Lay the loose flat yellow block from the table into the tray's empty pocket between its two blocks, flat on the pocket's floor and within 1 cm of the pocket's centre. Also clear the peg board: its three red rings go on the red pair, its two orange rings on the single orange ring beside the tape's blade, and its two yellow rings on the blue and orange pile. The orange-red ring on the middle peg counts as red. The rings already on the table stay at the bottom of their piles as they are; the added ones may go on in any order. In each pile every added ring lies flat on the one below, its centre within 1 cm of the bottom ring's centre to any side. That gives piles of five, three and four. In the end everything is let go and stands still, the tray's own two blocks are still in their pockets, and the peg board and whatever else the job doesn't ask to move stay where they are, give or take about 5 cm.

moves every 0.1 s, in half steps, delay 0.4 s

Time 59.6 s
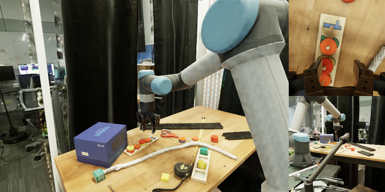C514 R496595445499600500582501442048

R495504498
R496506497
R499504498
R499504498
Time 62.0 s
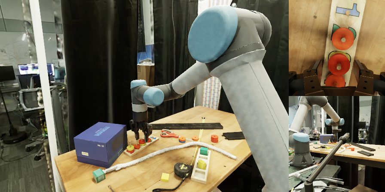C514 R491607445500600500581500442048

hold
hold
hold
hold
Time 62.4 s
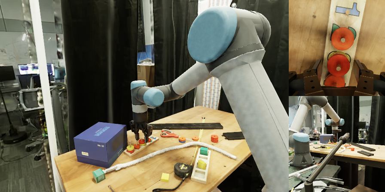C514 R491608444500600500581500442048

R501498502501500502467
R501498502501500502467
R501498502501500502467
R501496502
R501490502500500500482
R501486502500500500482
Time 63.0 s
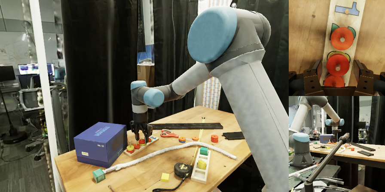C514 R491608444500600500581500442048

R501472502500500500482
R501456502
R499436503
R499420503
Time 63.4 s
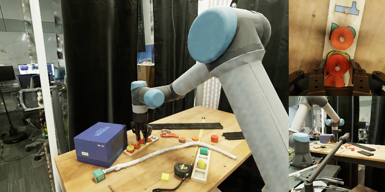C514 R491608444500600500581500442033

R531414504
R564412506
R618430507
R664450508
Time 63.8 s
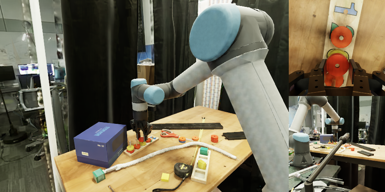C514 R491603444500600500581500442033

R697474507
R718490505
R728502507
R733508504
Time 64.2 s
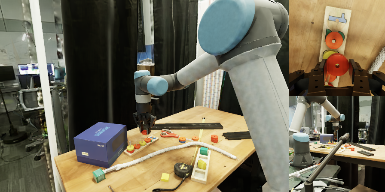C514 R500594445500600500581500442033

R736510505
R736512505
R733512504
R729512504
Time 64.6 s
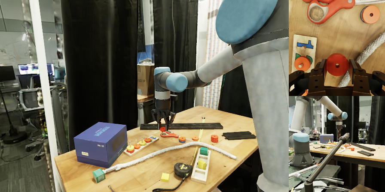C514 R526593446500600500581500442033

R707510505
R686510504
R642506501
R606504502
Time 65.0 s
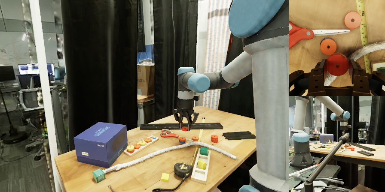C514 R555594447499600500581500442033

R570502500
R543500501
R525500501
R513498500
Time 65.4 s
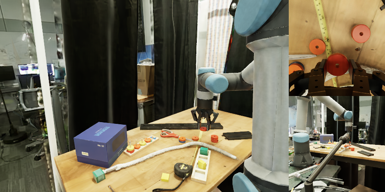C514 R577596447499600500581500442033

R507498501
R504498500
hold
hold
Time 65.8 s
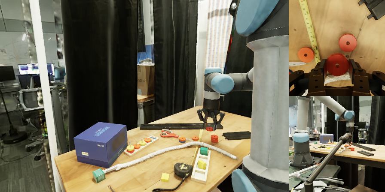C514 R580596447499600500581500442033

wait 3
R510502502
R519504506
R534514510
R548524514
R543538514
R537548510
R523550506
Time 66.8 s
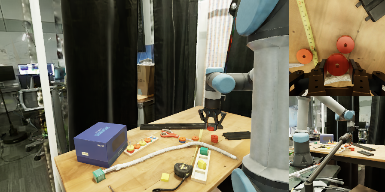C514 R583596448499600500581501442033

R513550504
R507540501
R503532501
R502522499
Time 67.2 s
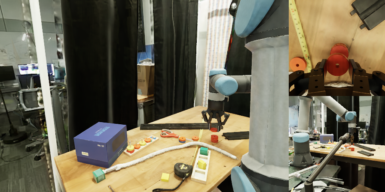C514 R587600449499600500581501442033

R500516500
R500512500498500501515
R500510500498500501515
R500508500498500501515
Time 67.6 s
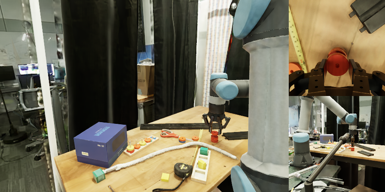C514 R588604449499600501581501442033

R500506500500500500515
R500504500500500500509
hold
hold
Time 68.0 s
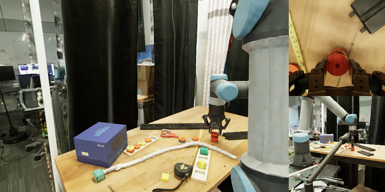C514 R588605449499600500581501442039

hold
hold
hold
R500490500
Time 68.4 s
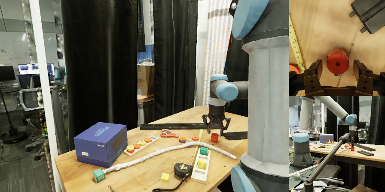C514 R588605449499600500581501442048

R500480500
R483462497
R470444498
R425442493500504500500
R387442490500508500500
R346456484500516500500
R316466482502520499500
R296476478502526499500
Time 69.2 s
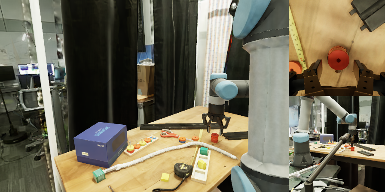C514 R584601448499600499581500441048

R284484478502530499500
R279490476502534499500
R278494474500538500500
R275494473500538500500
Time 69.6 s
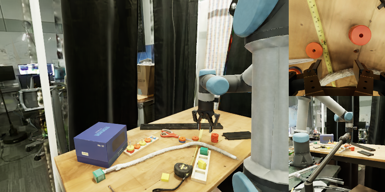C514 R567597447499600499577500436048

R275496473500540500500
R275496473500538500500
R274496471500538500500
R280496473500536500500
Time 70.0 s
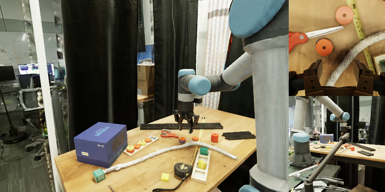C514 R538596444499600500565500424048

R284496473500534500500
R306496476500528500500
R327496478500524500500
R365496481500518500500
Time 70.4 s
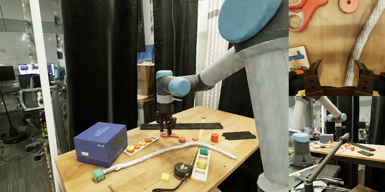C514 R515596441500600500554500416048

R396498486500512500500
R432498490500506500500
R457498495
R476496497
